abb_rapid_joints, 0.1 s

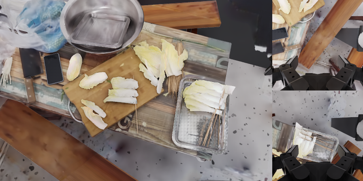R joints 0 -40 1 -154 1 112 45, 326 -382 307, -4 0 -100, -100 0 4, 85. L joints 0 -41 -1 -153 0 112 45, 331 377 326, 1 0 -100, -100 1 -1, 85. Camera 130 21 869, 37 -3 -93, -9 -100 0
T_ROB_R: MoveAbsJ [-0.1,-39.5,0.6,-153.7,0.6,112.0,44.8], vmax, fine, tool0;
T_ROB_R: g_MoveTo 85.0;
T_ROB_L: MoveAbsJ [-0.3,-41.1,-0.9,-152.6,-0.4,111.8,44.8], vmax, fine, tool0;
T_ROB_L: g_MoveTo 84.9;

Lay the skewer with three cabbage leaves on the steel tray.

T_ROB_R: MoveAbsJ [3.1,-38.3,1.0,-154.6,2.3,114.2,41.8], vmax, fine, tool0;
